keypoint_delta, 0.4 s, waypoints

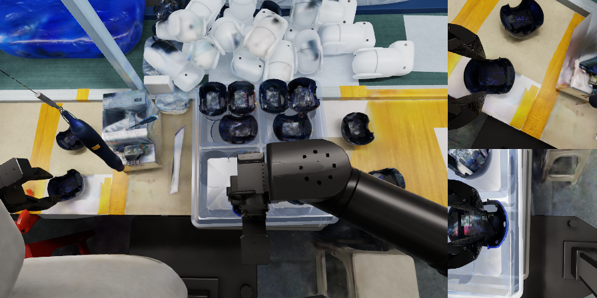R 29 663 63, 0 100 0, -100 0 -2, 38. L -505 708 97, 16 96 23, 46 13 -88, 54. Camera 789, -4 96 27, 100 5 0

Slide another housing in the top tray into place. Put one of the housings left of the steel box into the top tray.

R503476498512500499489501499 L499499500498500505502501497
